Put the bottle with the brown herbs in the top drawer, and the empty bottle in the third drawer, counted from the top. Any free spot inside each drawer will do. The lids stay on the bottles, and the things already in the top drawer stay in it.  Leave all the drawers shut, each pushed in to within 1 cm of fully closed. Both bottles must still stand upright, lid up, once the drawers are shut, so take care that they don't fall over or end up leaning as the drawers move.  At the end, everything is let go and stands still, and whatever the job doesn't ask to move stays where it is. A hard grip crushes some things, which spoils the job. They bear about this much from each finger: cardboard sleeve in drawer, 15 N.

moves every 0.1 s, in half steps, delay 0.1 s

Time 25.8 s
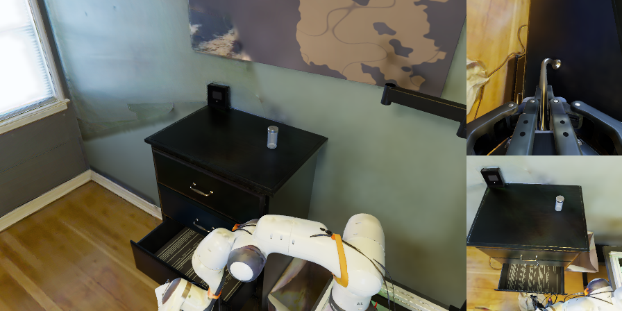C533 R434839494487558580539428558010e515708437

R488510474501508497491
R499510491501508497491
R507510500501508497491
R509508503501508497491
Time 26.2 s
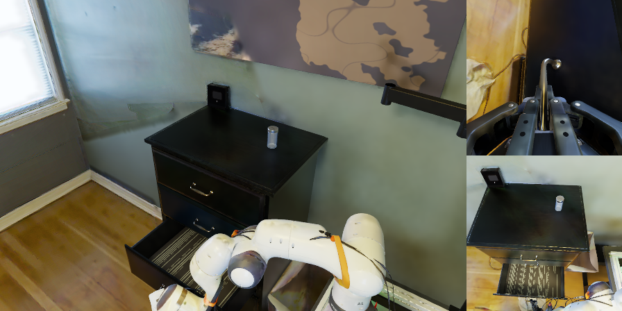C533 R430839489487558580539429558009e515711434

R509508503501508497491
R509510503501508497491
R509508503502508499491
R509508503502506499491
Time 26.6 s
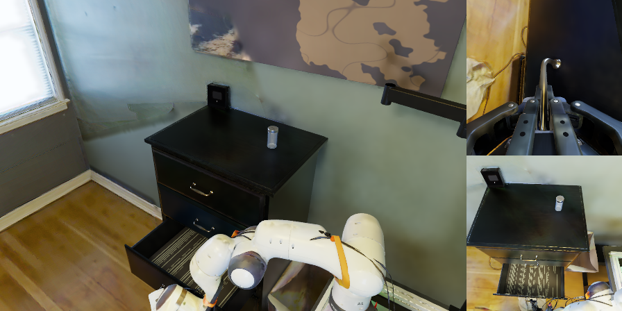C533 R430839489488559580540429558010e515712434

R509508503
R509508503
R509508503
R509508503
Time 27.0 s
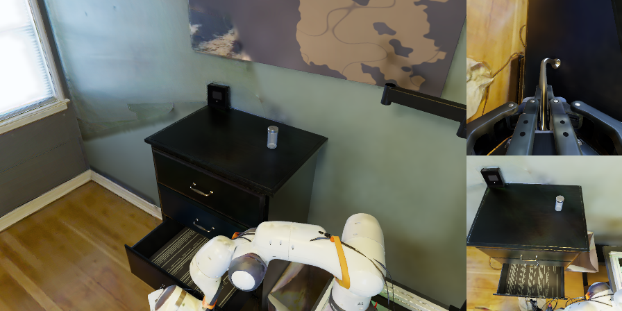C533 R430839489490558581540428557009e516713433

R509508503500502500531
R509508503500502500531
R508508505500502500529
R499498510503500501520
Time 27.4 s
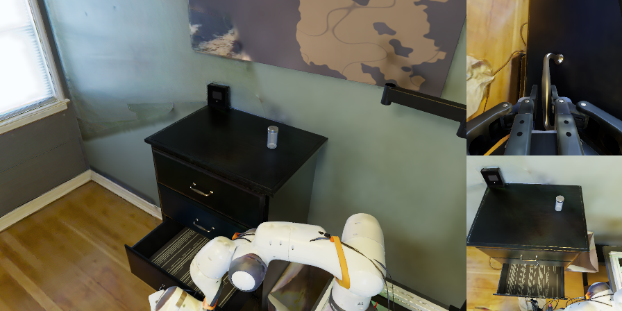C533 R432841488491559580540428557024e516713433

R492488513503500501512
R491484515
R494486513
R498492511
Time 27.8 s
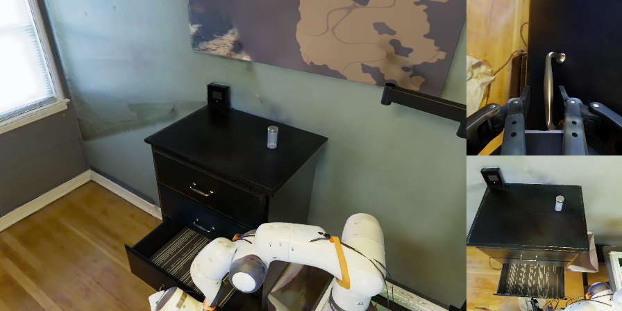C533 R431840488490559580541429557040e516714433

R503496508
R504498507
R504498507
R504498507
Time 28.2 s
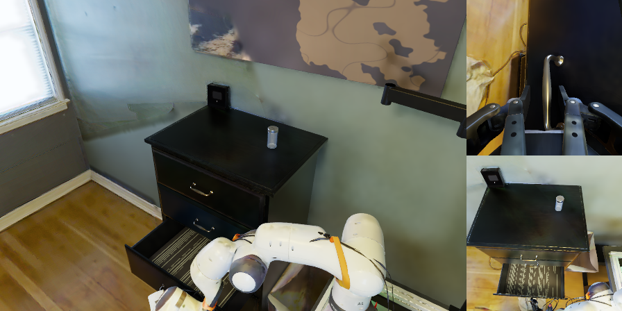C533 R431840489490558581540428557040e516714433

R504498507
R504490495
R505482482
R509452456
R515420431498502501500
R520374425492502503500
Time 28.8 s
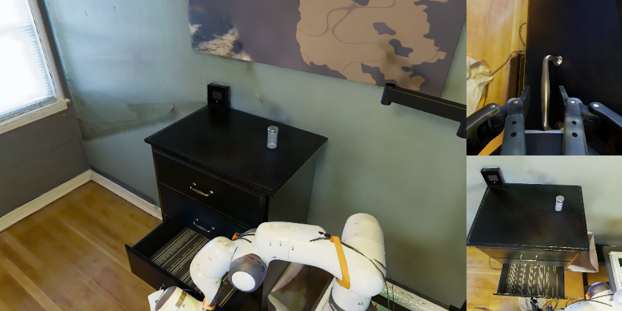C533 R431838488491558581540428556040e515711433

R527336428485504503500
R542310444481506500540
R569306455477506498540
R603322460472504494540
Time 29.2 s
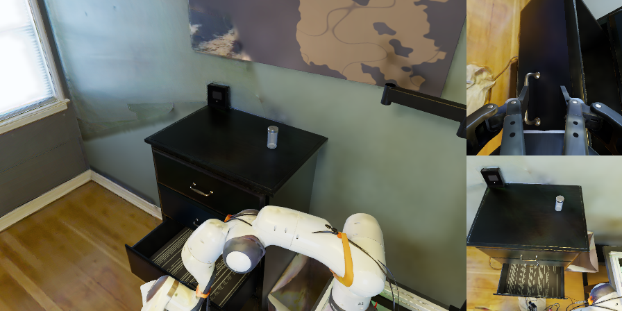C533 R426816485490559580544430557048e512689434

R627344461468502492536
R640358466467500490527
R636356474468500492519
R613340484470498498510
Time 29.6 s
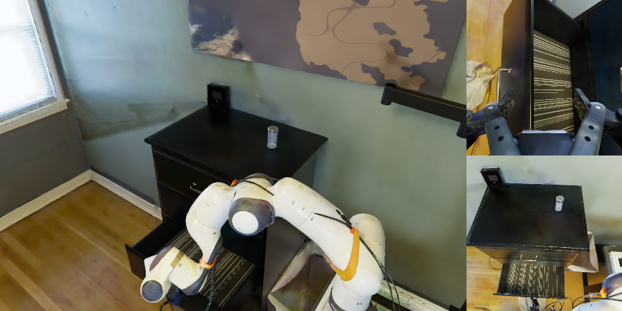C533 R436792487495567574545435561083e517659439

R594326491472498501500
R585320495473498503500
R580320495473498503500
R578322495476498504500
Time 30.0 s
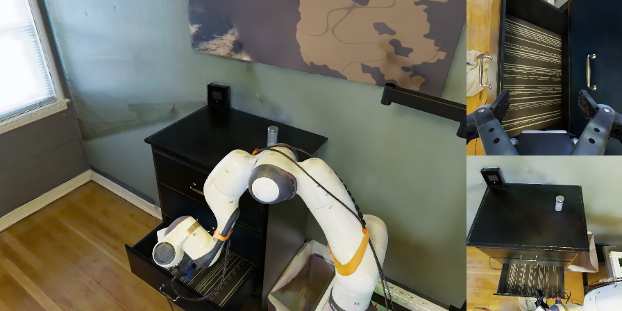C533 R449769492498575566547442567089e532636442

R574324497476496504500
R572324496477496505500
R569326500478496507500
R566326502480496506500
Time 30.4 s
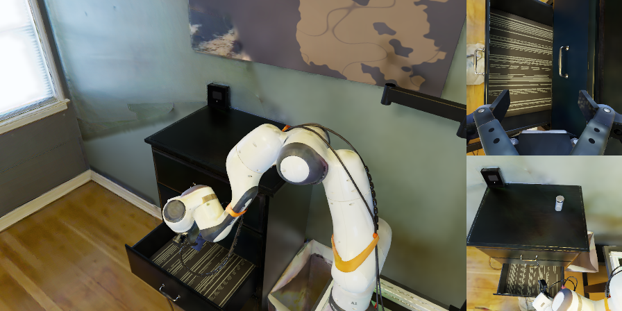C533 R460745497501582557549450572089e549619438

R564326504481496508500
R561326506483494506500
R560326509483494506500
R563326512484496505500
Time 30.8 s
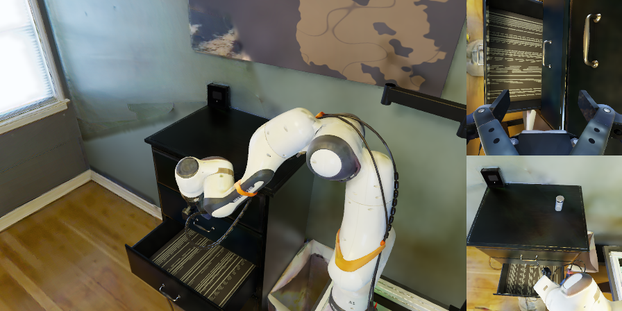C533 R470720502500588547551459576089e566609430

R564328514486498504500
R564330521487498501500
R563332528487498501500
R565342546485500503500
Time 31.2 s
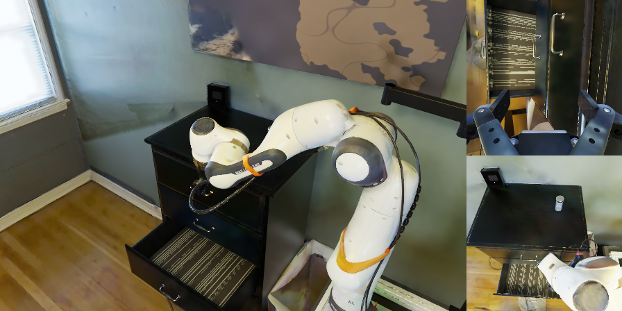C533 R482697507500592539553467578089e578604420

R570352560482500502500
R579372578481500503500
R583390591481500503500
R586416606481502503500
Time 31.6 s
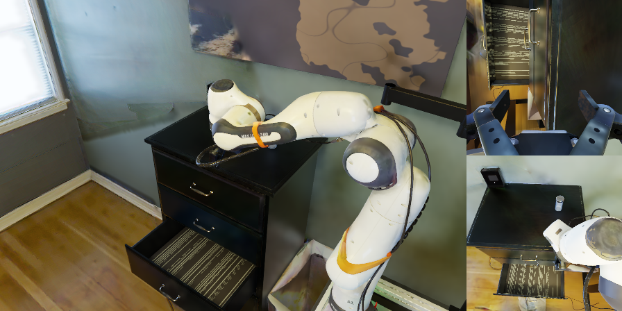C533 R496677516500596529555476580089e584603417

R587434615481502500500
R584462626481502500500
R580482634481500500500
R579498640483500499500
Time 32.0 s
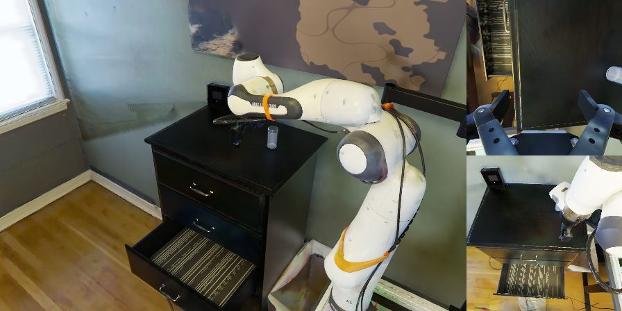C533 R515668532499598518557485581089e585604422

R579506644483500499500
R579508647483502499500
R578506650483502499500
R571506642486502500500
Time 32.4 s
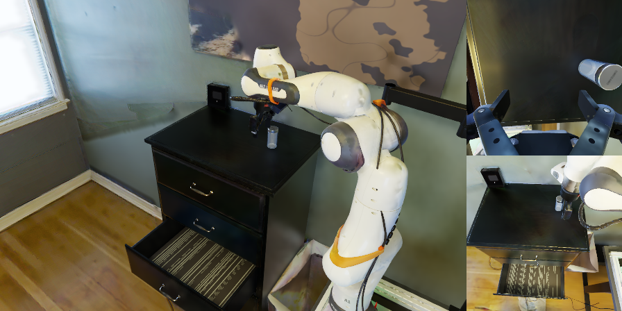C533 R532670551499600508559494580089e580607435

R562504636487500499500
R539502608492500498500
R518500586494498499500
R497496557
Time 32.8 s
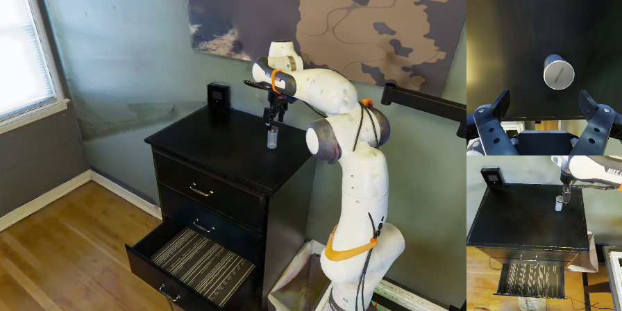C533 R545672567499600501561500579089e576613450

R483492537
R479490523
R481488515
R482490512
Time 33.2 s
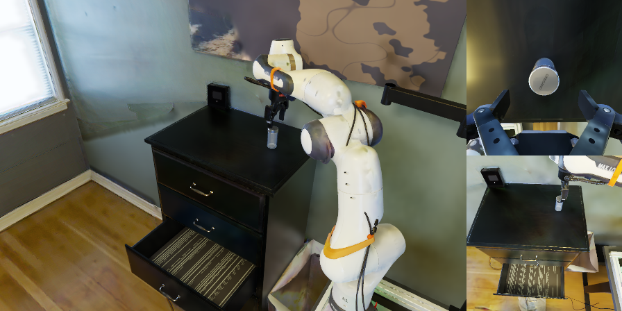C533 R546672571499600499560501580089e574617456

R483492511
R485496510
R488500508
R493502504
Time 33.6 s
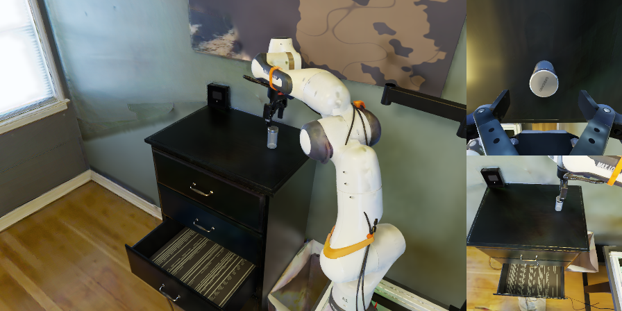C533 R545671572499600500560501580089e574617457

hold
hold
hold
R503498498
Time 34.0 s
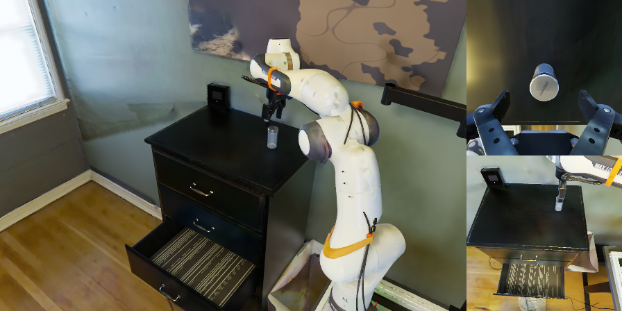C533 R544671573499600500560500580089e573618458

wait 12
R501510497
R501520497
R501544497
R502564499
R501578502
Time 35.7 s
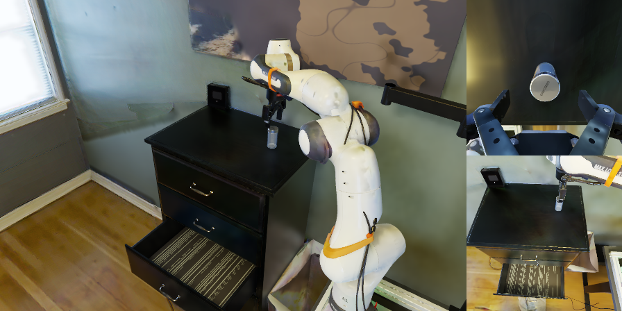C533 R544674572499600499560501580089e573618458

R499584503
R501572502
R500556500
R500532500504500500460
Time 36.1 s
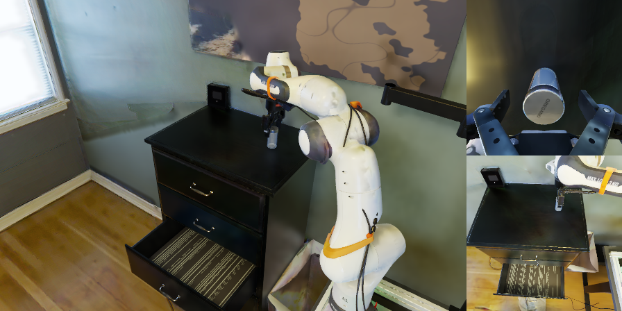C533 R544685573499600498560502580089e573618458

R500514500506500501460
R499504503507500500460
R499500503507500500460
R499500503507500500460
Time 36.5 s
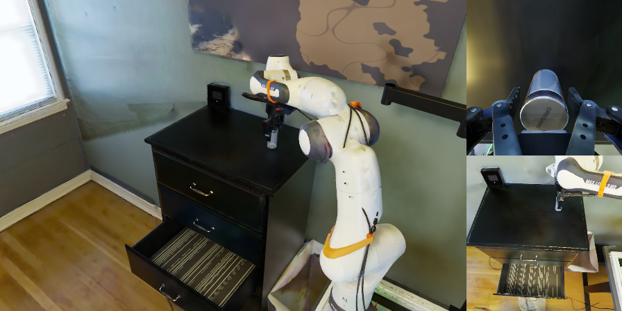C533 R544688572499600498560502580062e573618457

R499502503506500498460
R499504503504498500460
R499504503502498499460
R501504502502500499460
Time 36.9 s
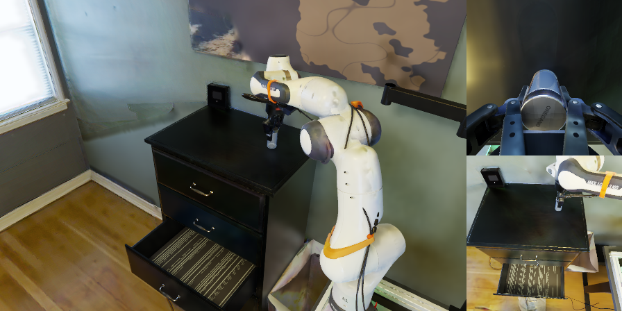C533 R544687572499600500560501580044e574617456

R501504502502500499460
R501504502
R502504503
R502504503
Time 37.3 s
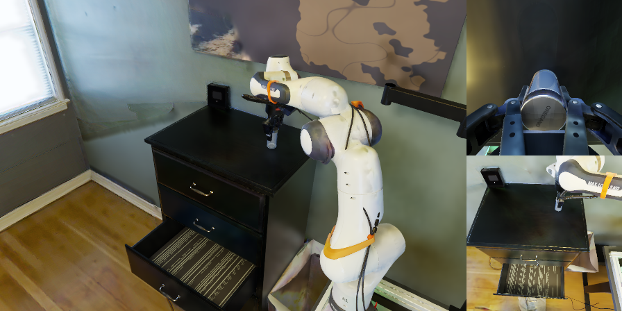C533 R544687572499600501560500580044e574617455

R502504503
R502492503
R502478503
R497448495
R490420488
R483414478
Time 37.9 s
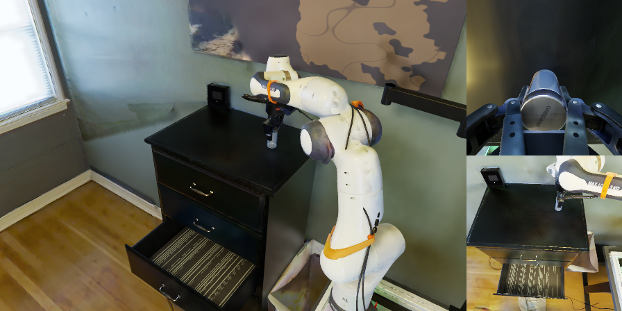C533 R544686573499600501560500580044e574616455

R478420469
R485442474
R492462481
R500476488
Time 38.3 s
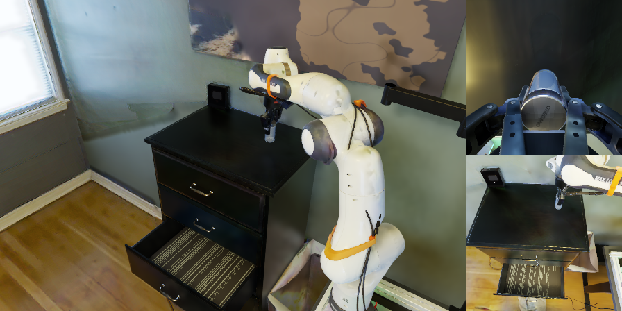C533 R541678570499600502560499580044e574615453

R503482493
R503482493
R502482496
R500484500
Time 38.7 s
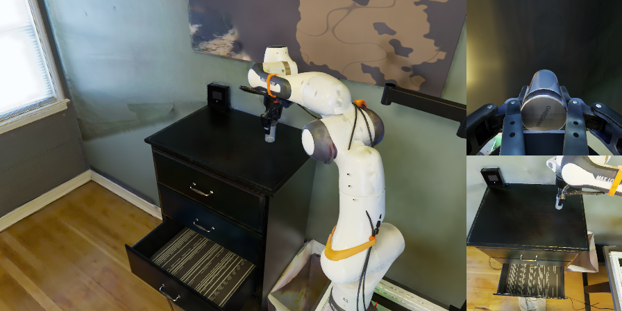C533 R541677569499600501560500580044e574615453

R499490503
R500498504
R500504504
R500506504
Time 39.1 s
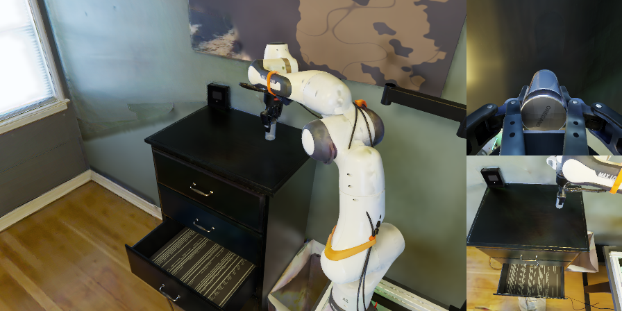C533 R541675568499600501560500580044e574615453

R500506504
R498504504
R498502504
hold
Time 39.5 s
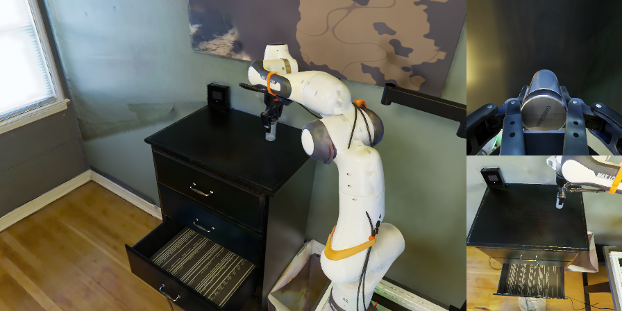C533 R541675569499600500560500580044e574615453

hold
hold
hold
hold
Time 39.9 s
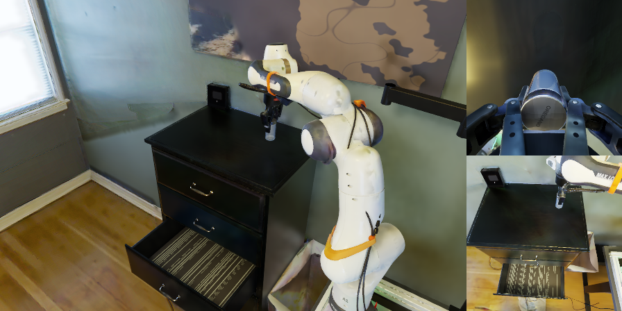C533 R541675569499600501560500580044e574615453

hold
R492500488
R483502478
R461502444
R442502414500498500490
R422502376
R409500352
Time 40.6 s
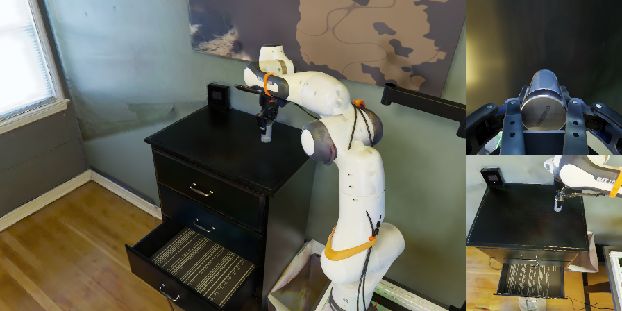C533 R535676564499600499560501580044e574614451

R404500338503498501490
R407502334
R412506335504498502490
R417510339506498501490
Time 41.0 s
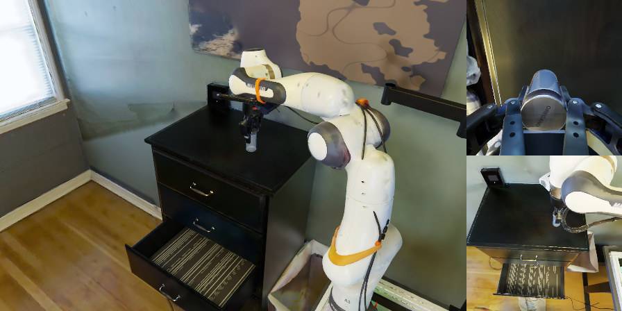C533 R518675543500600498558502581044e575609440

R418512344507498503490
R416512345507498503490
R417514346507498503490
R416516349505500504490
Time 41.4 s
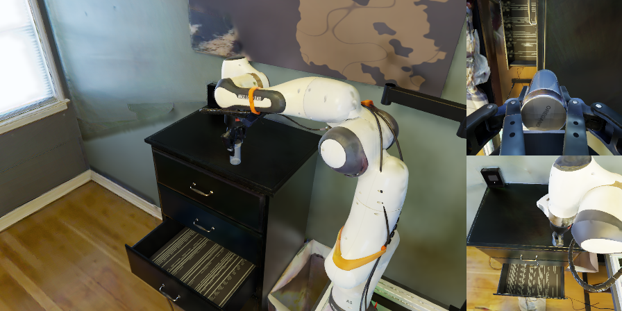C533 R502675521500600498557501582044e577606430

R422540358505500504490
R426562367505500504490
R442604392504498502490
R459636415
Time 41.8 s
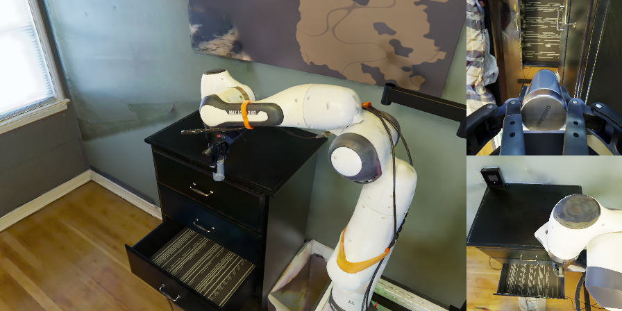C533 R487679500501600499556501583044e578605424

R483664449
R501678476502500503490
R510684493
R512684500502498503490
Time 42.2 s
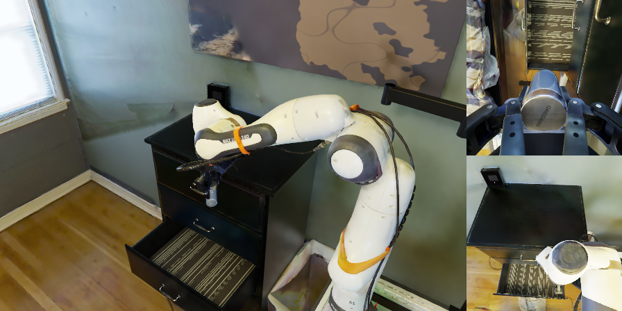C533 R482702492501600499555501584044e575605424

R513682501
R512680504
R513678506
R513678506504496502490
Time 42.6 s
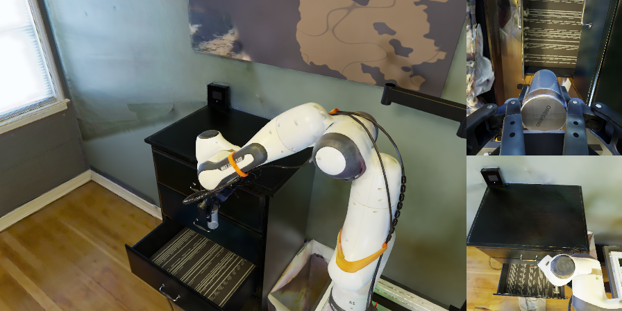C533 R483729492500600498554501584044e568608431

R512676507
R510676505
R509676506
R509678506504496502490
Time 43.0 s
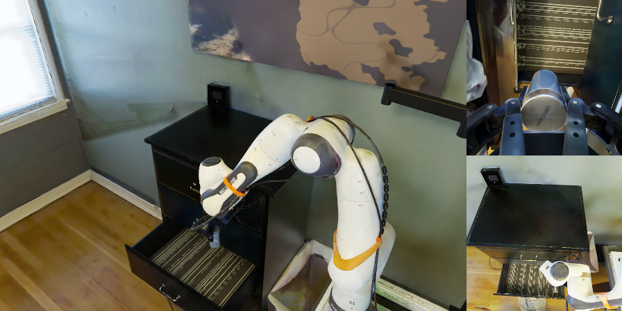C533 R484755492500600499553501585044e557615441

R509678506
R507678507
R503678512
R501678516504496500490
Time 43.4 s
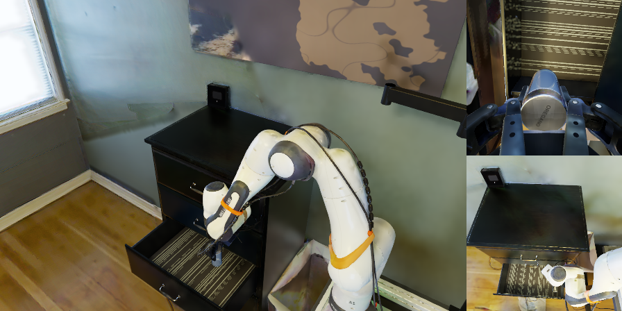C533 R485782491499600498552502585044e546628451

R498680518504496500490
R499682520506496498490
R499676520507496500490
R499668520507496500490
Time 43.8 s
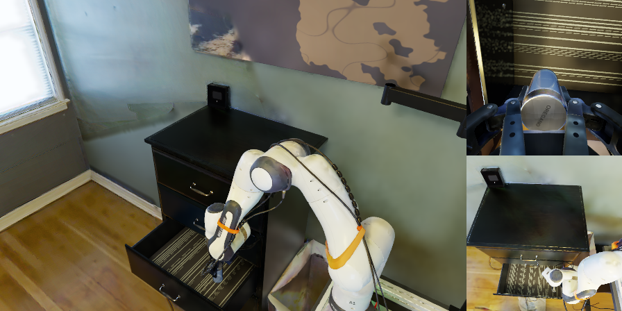C533 R486807491499600497552503586044e535646460

R498656518507496500490
R499646520507496500490
R499618520507494500490
R499596520507494500490
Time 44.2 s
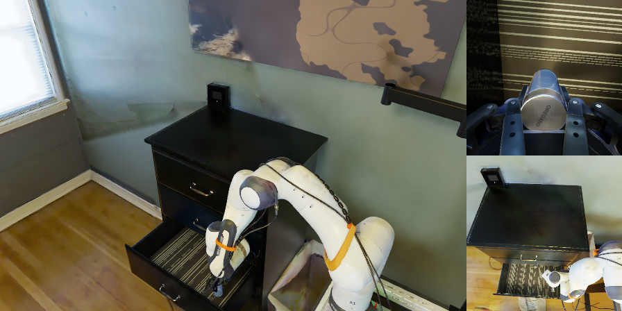C533 R486830491499600497552503585044e529666465

R501570521509494499490
R501550521509494499490
R505528518509494499490
R505512516507494500490
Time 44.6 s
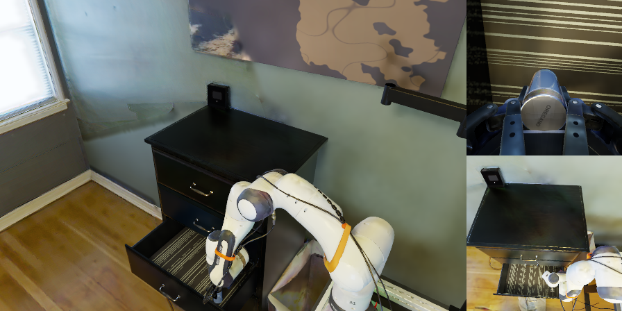C533 R485841492499600497552503585044e528677466

R509506513506494498490
R512506511506494498490
R515506509506494498490
R517506508505494497490
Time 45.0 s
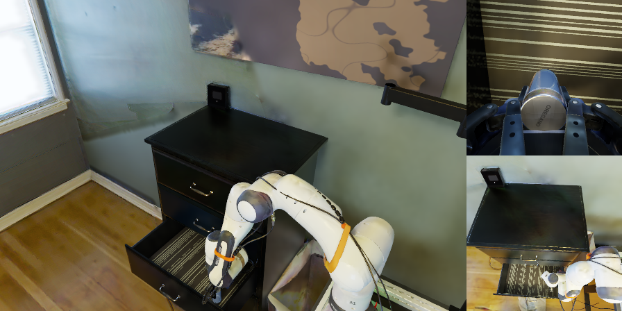C533 R484842493498600498552503585044e527678466

R516506506505494497490
R515506505505496497490
R514506503
R514506503
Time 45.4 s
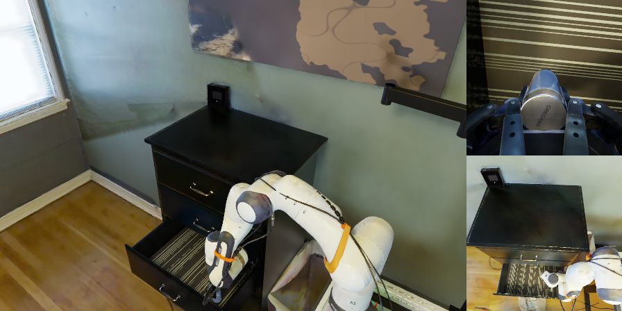C533 R484842493498600499550502586044e527678465

R514506503503498498536
R514506503502498499536
R514506503502500499536
R511504502502500499528
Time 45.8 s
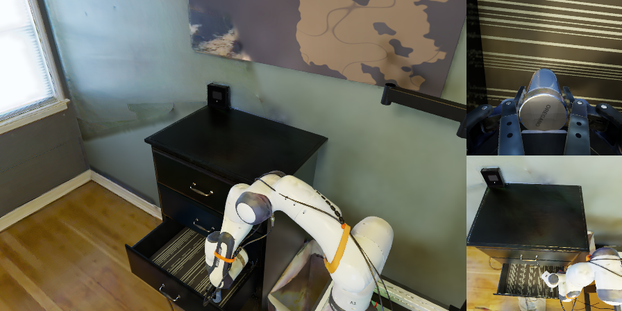C533 R485842493499600499550501587056e526678464

R506500501502498499519
R501496502502498499510
R499494498
R499494498
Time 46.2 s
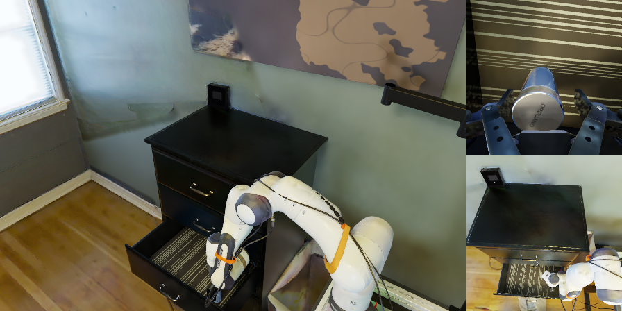C533 R486843494499600500550500587080e526679464

R500494500
R503494501
R503494501
R503494501
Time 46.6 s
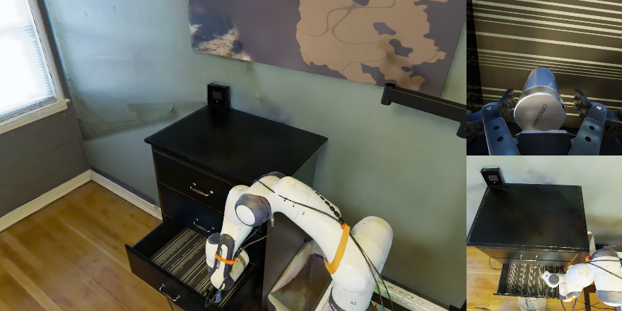C533 R486843494500600501549500587080e526679464

R502494499
R501494497
R499482498
R498470497
R497436495
